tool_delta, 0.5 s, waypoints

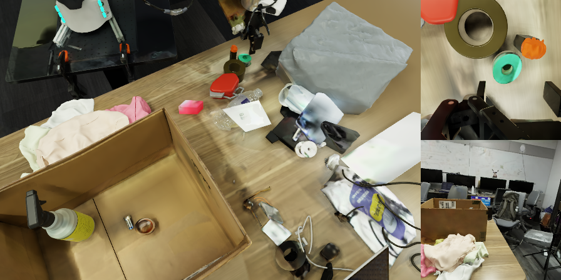R 134 707 740, -1 100 0, -31 0 95, 66. Camera 797, 0 89 45, 100 0 0

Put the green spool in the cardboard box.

R505498566499500513499
